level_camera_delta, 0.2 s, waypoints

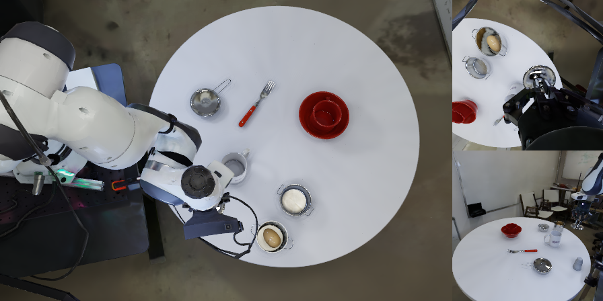R -49 1246 167, 3 100 -1, -99 3 -13, 17. Camera 1415, 0 97 25, 100 0 0

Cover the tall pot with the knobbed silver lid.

R533503482501513504483
